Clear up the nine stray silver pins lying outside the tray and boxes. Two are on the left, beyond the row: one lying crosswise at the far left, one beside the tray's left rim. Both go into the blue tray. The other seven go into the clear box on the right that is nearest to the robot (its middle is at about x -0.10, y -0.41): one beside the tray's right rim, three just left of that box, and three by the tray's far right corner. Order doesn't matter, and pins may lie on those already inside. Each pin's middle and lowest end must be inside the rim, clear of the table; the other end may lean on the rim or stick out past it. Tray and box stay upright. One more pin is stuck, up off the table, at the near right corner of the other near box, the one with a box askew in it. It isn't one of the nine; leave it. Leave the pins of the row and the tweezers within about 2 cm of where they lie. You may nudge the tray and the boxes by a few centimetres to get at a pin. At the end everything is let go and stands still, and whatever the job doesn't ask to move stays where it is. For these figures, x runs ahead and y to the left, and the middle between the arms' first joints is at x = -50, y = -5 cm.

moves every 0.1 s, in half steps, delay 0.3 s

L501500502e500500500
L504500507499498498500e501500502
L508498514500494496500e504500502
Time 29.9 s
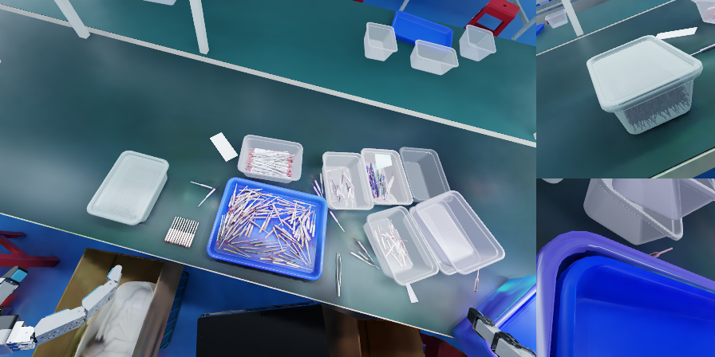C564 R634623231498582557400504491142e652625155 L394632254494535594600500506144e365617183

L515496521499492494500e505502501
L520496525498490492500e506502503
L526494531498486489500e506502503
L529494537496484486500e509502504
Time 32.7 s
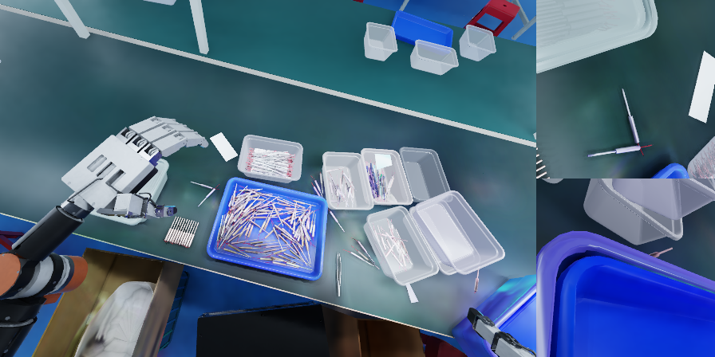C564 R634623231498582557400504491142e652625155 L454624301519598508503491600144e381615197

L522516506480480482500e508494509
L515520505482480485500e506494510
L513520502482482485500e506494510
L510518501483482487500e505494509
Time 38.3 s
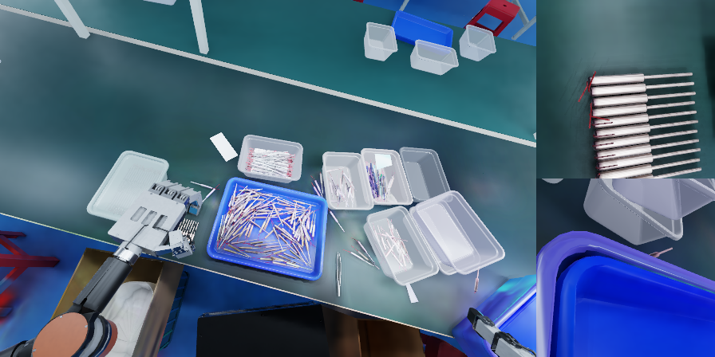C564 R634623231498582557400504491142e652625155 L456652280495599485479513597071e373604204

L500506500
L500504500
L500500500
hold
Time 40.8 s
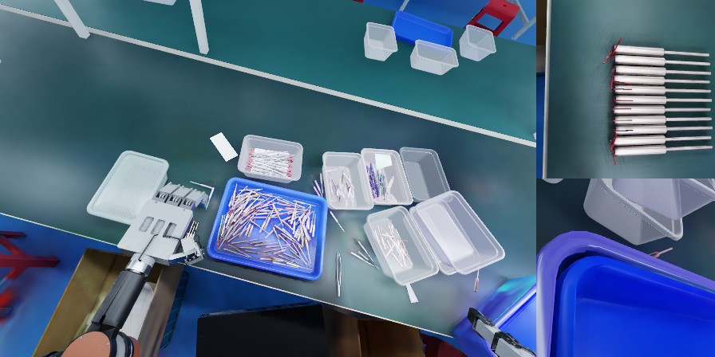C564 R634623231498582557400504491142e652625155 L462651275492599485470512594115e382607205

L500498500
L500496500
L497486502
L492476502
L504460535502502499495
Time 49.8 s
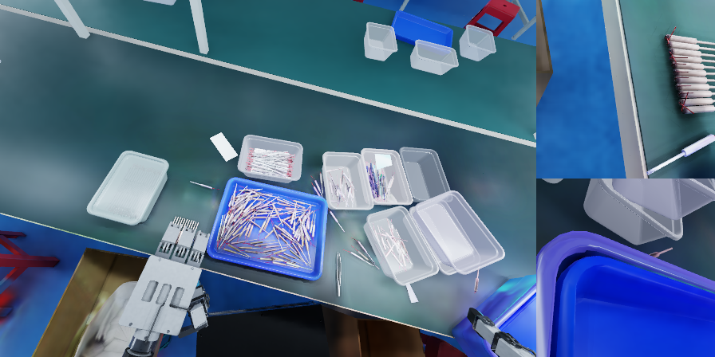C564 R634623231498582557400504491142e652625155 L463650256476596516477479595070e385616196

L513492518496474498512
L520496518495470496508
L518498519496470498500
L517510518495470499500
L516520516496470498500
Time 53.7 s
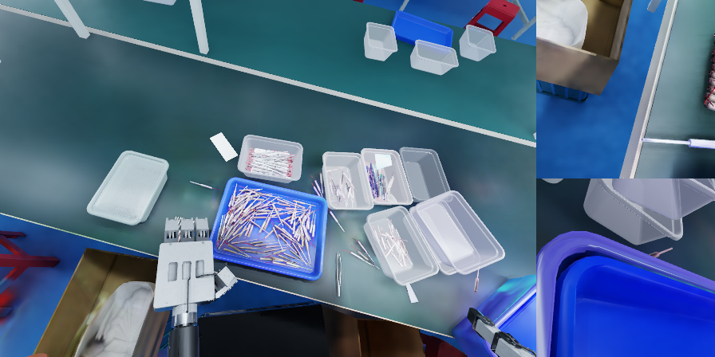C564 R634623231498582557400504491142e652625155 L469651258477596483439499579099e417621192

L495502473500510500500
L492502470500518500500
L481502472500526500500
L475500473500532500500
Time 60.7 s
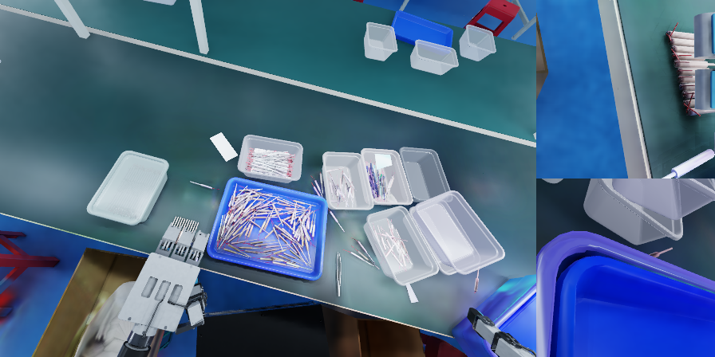C564 R634623231498582557400504491142e652625155 L462647258476596516481479596048e380613197

hold
hold
L522490517499498498500
L544482535497498495500
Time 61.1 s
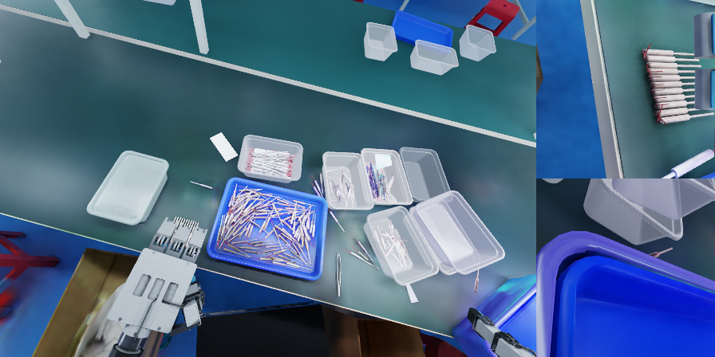C564 R634623231498582557400504491142e652625155 L462644258477596517480479596048e381612199

L556484539497498490500
L557492541497498490500
L557500541496498489500
L557506541496496489500
L554512540494496490500
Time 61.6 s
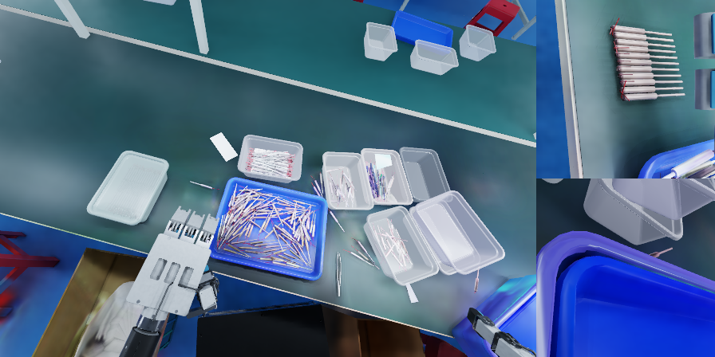C564 R634623231498582557400504491142e652625155 L474642267483598513477483596048e391612203

L556514539494498490500
L551522539498498492500
L547530537499498494500
L526518520
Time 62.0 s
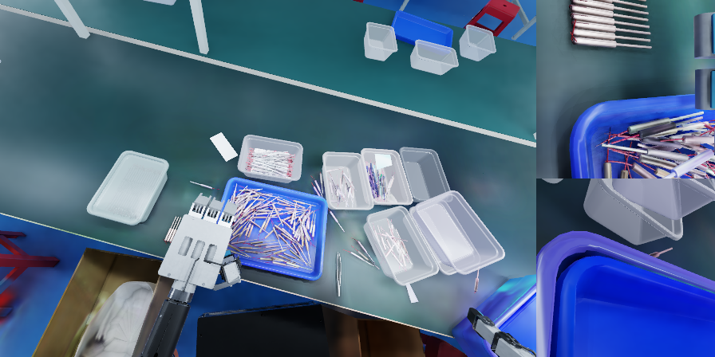C564 R634623231498582557400504491142e652625155 L485644275490599509475489596048e400613205

L505502504
hold
hold
hold
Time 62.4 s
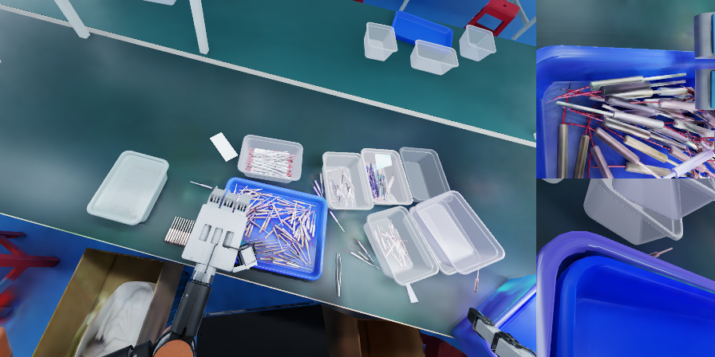C564 R634623231498582557400504491142e652625155 L491648279493599508474490596048e407612206

L500500500500500500525
L500500500500500500525
L500500500500500500510
hold
hold
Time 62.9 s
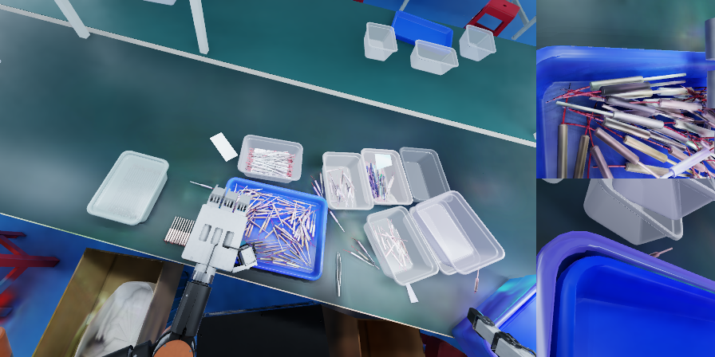C564 R634623231498582557400504491142e652625155 L491648279493599508474490596066e407612206

hold
L500494500500500500506
L500488500500500500506
L477474528496500500505
L454462555493500500500
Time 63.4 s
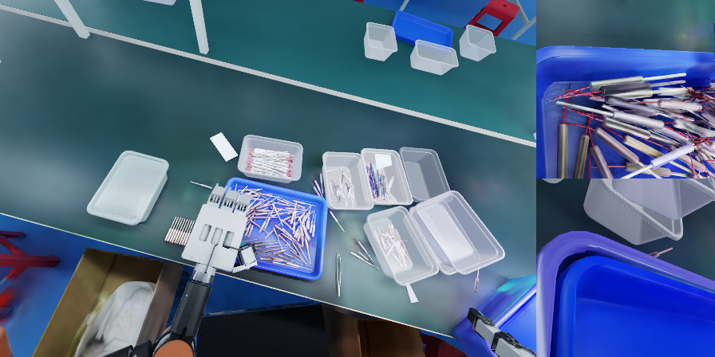C564 R634623231498582557400504491142e652625155 L491647279493599508474490596069e406611207

L442468571494500497505
L437482574492500498500
L434488576491498501506
L434490576493498500505
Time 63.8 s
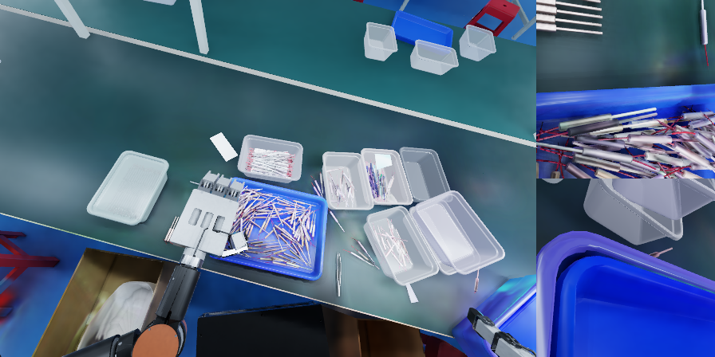C564 R634623231498582557400504491142e652625155 L481641290494600503474496596074e400606211

L435498575493500500508
L434506574493500500506
L462504541
L488500512
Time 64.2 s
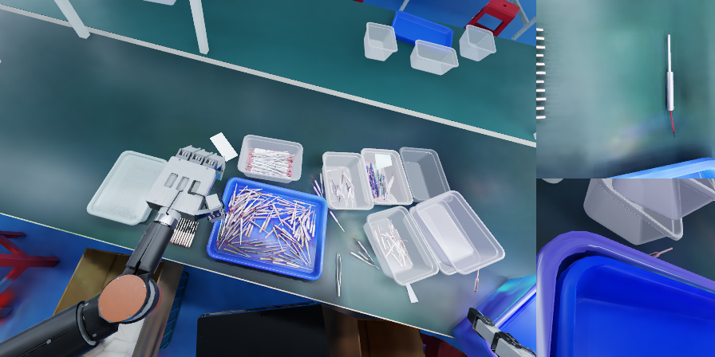C564 R634623231498582557400504491142e652625155 L469641305494600497474501597080e394600216

hold
hold
L506500490493490500527
L509498481487480498527
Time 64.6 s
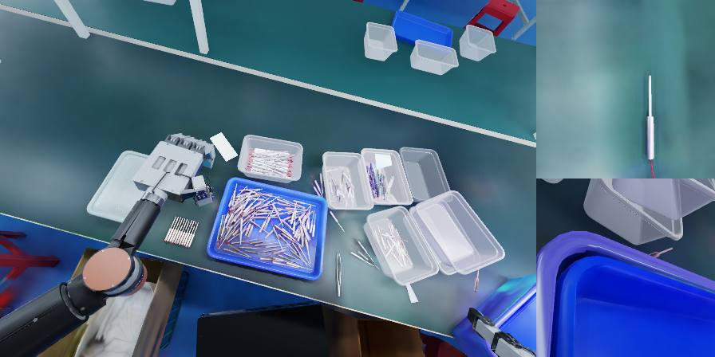C564 R634623231498582557400504491142e652625155 L465641310494600495473503596082e393598218

L515498475485478498522
L515500475485478498512
L516500476485480498506
L515504477485480498500
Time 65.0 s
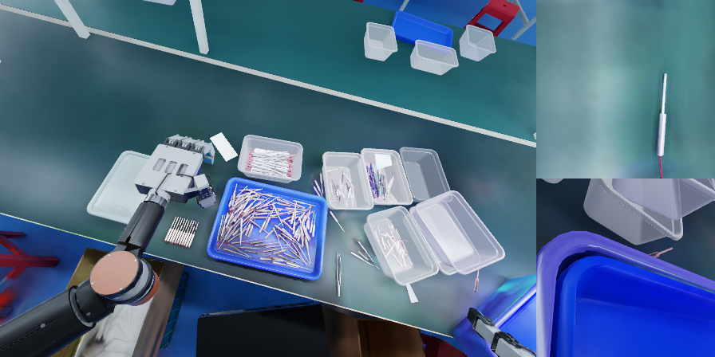C564 R634623231498582557400504491142e652625155 L466641306496599485460512591114e398597219

L515514477485478498500e560526483
L515524477485480498500e565534476
L510532482491488496500
L505530492
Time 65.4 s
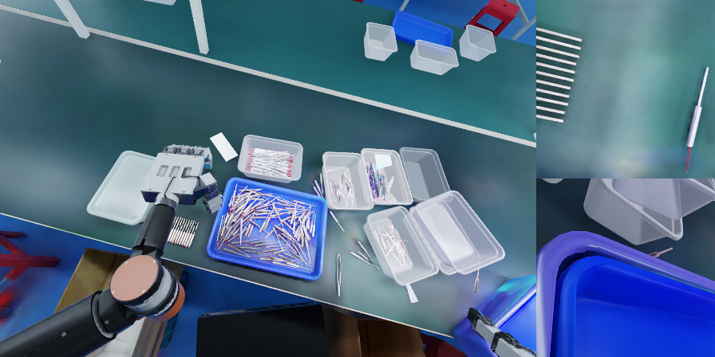C564 R634623231498582557400504491142e652625155 L468642302499597475448521583117e406598218

L500522493
L499514491e509520483
L501508474e505528474
L504508456
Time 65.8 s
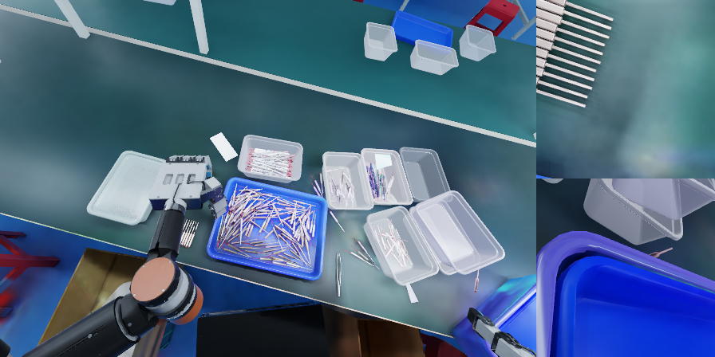C564 R634623231498582557400504491142e652625155 L469648299502596472444524579117e412604214

L511504459
L518502464
L521502464
L520504463
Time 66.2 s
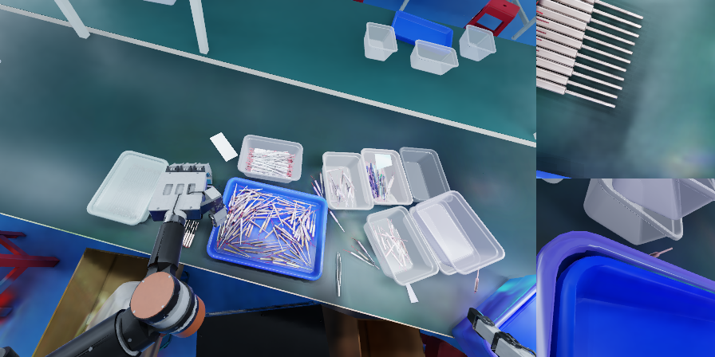C564 R634623231498582557400504491142e652625155 L470649293502596472443524579121e412608210

L520504463
L500500500
L500500500
L494506510
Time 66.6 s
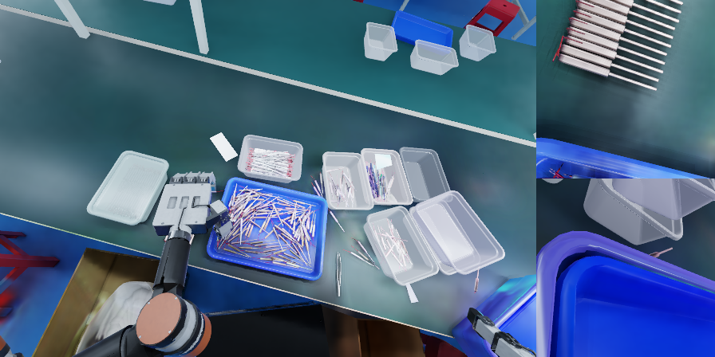C564 R634623231498582557400504491142e652625155 L473648286502596472443524579121e413610208

L493502509
hold
hold
hold
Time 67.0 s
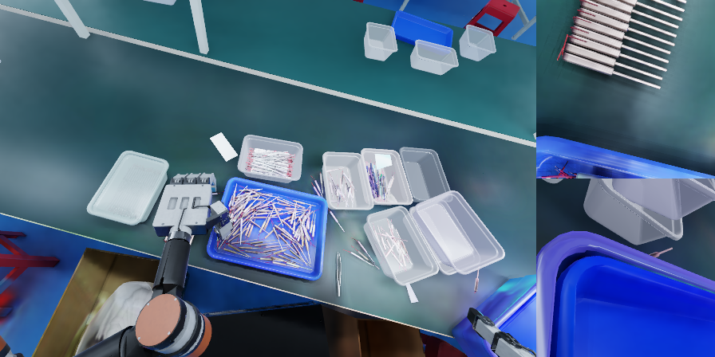C564 R634623231498582557400504491142e652625155 L473649287502596472444525579121e413610208

L500484500
L500468500
L500452519
L500442535
L499452542
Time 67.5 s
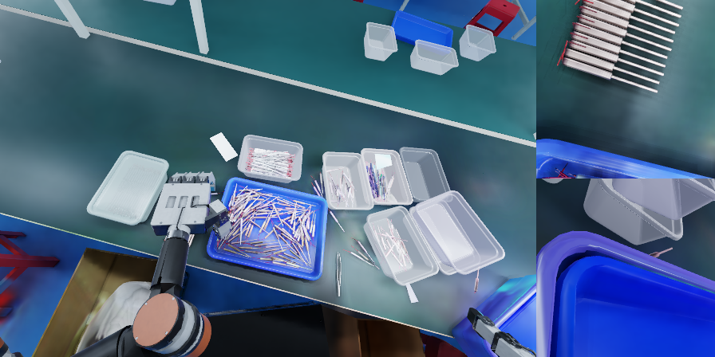C564 R634623231498582557400504491142e652625155 L473645287502596471444525579121e413608210

L498470543e522486510
L498486524e518498499
L502498503
hold
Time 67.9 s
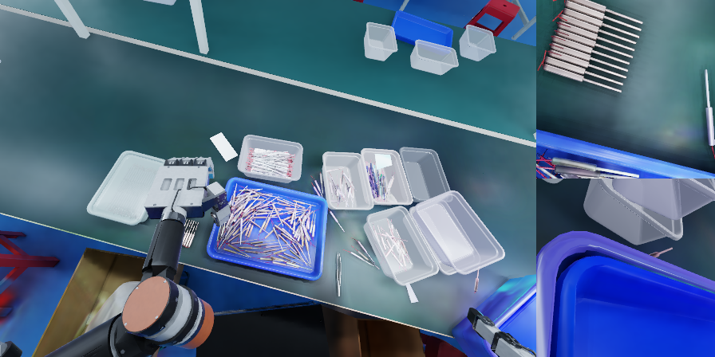C564 R634623231498582557400504491142e652625155 L472636295501596472444524579121e415604213

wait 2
L482516485508504502500
L462532471518508503500
L455544464519510505500
L458546464516512504500
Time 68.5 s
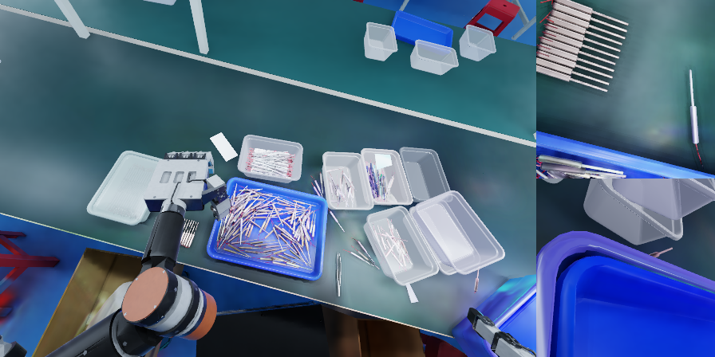C564 R634623231498582557400504491142e652625155 L471636295502597475445522580121e413606211

L465550468512510505500
L469556472512508505500
L484546484506504503500
L492534495
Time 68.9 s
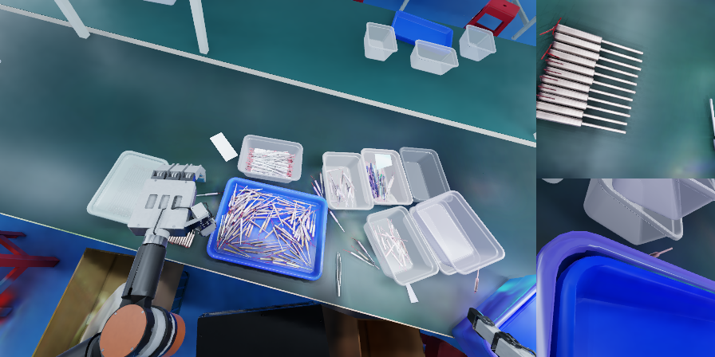C564 R634623231498582557400504491142e652625155 L462647287498599489451509587121e399614203

L500518500
L500512500
L497508495
L496504489
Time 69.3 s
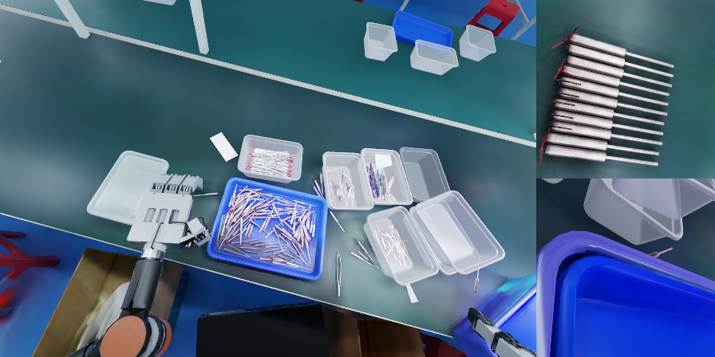C564 R634623231498582557400504491142e652625155 L461653286496599490452507587120e395616199

L491502477
L488502468
L489504462
L491502461503502501500
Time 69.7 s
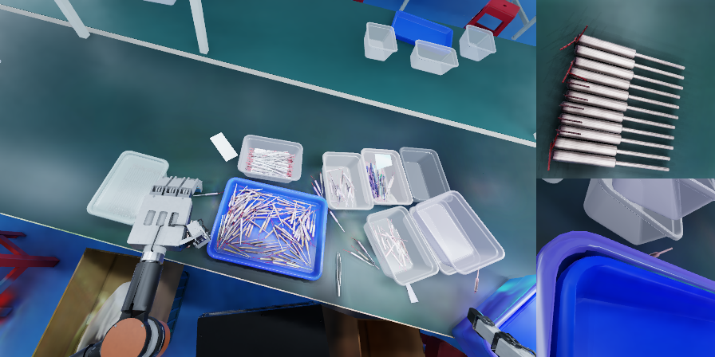C564 R634623231498582557400504491142e652625155 L459653283496599490452507587120e393617197

L501500462
L511500463500504500500
L523500472
L529500483500506500500
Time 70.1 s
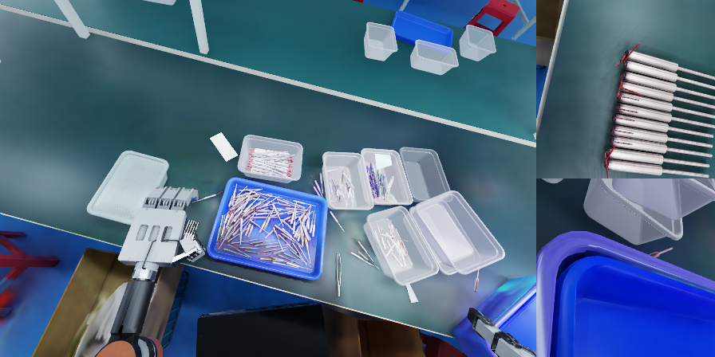C564 R634623231498582557400504491142e652625155 L458654276496600492452505588121e391619194

L532500483500508500500
L528502484500506500500
L520502486
L510502489500502500500
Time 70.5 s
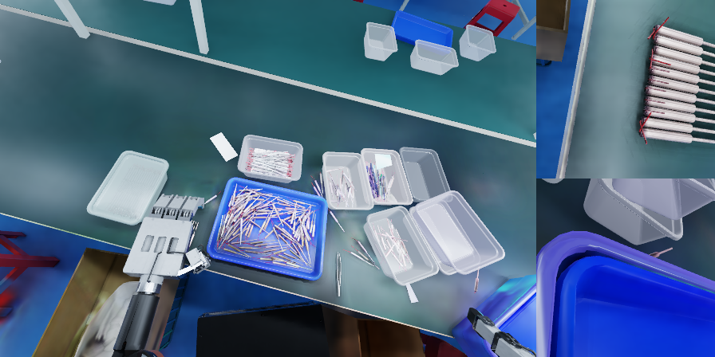C564 R634623231498582557400504491142e652625155 L464653271496600492456505590121e392620192

L504502495
hold
L500496500
L500492500
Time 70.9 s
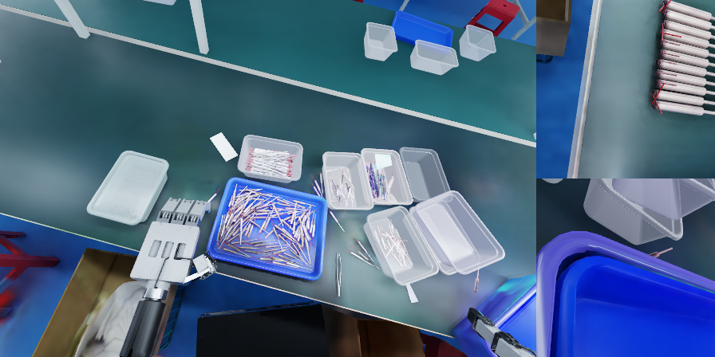C564 R634623231498582557400504491142e652625155 L466654269496600492458505591121e393621192

L498484504
L496476505
L506460534502506499492
L518448561502510499492
